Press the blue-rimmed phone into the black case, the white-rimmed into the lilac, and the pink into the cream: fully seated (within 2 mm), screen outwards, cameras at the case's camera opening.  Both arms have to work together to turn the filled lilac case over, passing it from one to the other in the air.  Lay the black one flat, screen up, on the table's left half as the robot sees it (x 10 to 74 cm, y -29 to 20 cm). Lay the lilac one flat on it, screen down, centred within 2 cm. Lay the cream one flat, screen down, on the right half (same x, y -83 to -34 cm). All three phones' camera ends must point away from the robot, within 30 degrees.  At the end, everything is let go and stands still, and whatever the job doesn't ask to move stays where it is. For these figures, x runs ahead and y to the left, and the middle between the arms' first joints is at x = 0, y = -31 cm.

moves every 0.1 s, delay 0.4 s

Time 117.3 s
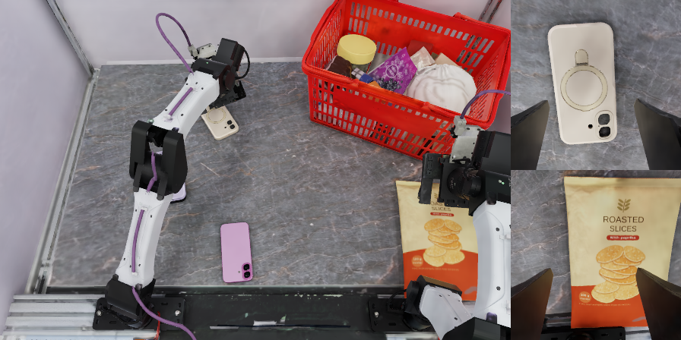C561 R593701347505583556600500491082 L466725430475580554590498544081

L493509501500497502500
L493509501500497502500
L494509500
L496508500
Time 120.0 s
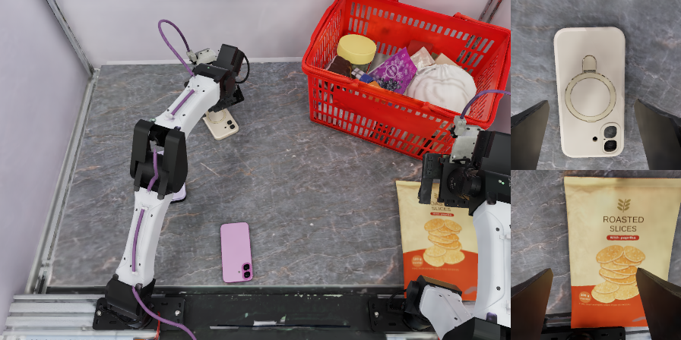C561 R593701347505583556600500491082 L464730430471579553588501547081

L501502503
L501500503
L501499502
L501497502
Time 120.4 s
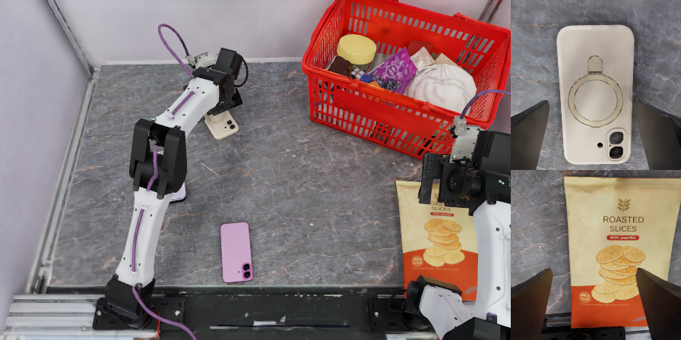C561 R593701347505583556600500491082 L463733430470580553588501548081

L501498502
L500497502
L501497502
L500497501
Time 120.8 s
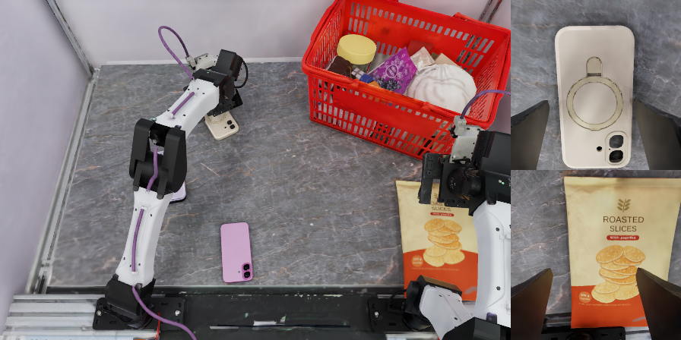C561 R593701347505583556600500491082 L463734430470579553588501548081

L500497501
L500498500
L501496500
L501496500
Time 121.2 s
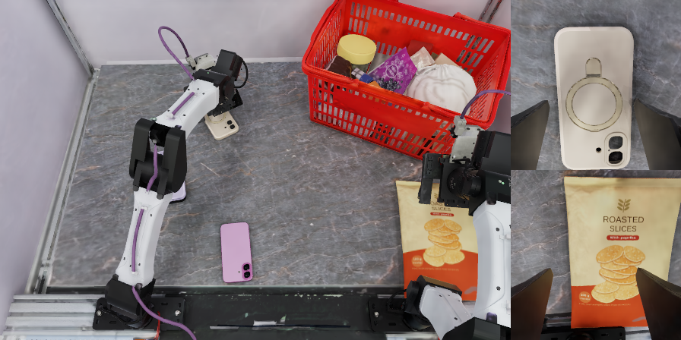C561 R593701347505583556600500491082 L463734431470579554588500548081

L502496500
L502496500
L502496500
L501496500
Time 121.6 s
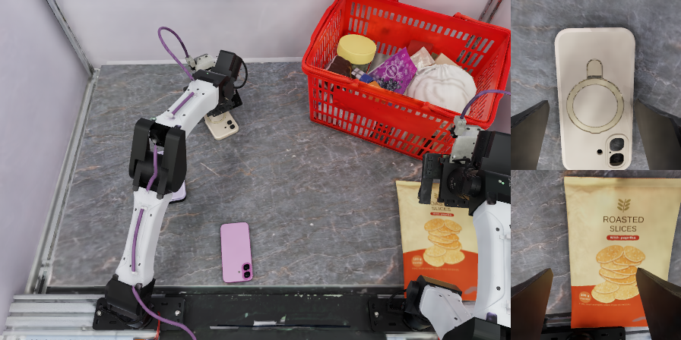C561 R593701347505583556600500491082 L462734431470579554588501548081

L501496500
L501496500
hold
hold
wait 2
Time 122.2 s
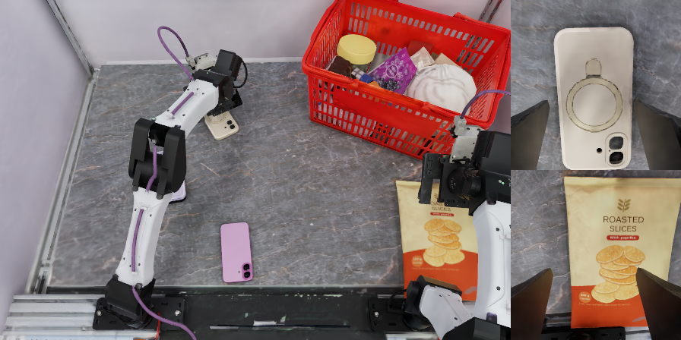C561 R593701347505583556600500491082 L463733431471579554588500547081

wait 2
L503503500
L506505500
L506507500
L505509500
L504511500
L504512501
L505513500
L504513500
L504513499
L504513499
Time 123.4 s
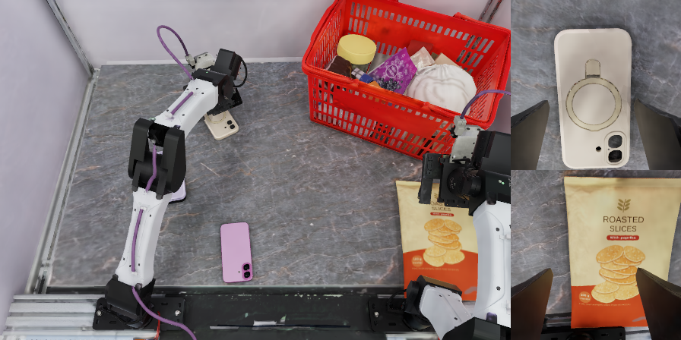C561 R593701347505583556600500491082 L463733431471579554588500547081

L504513499
L504513499
L503513499
L501512499
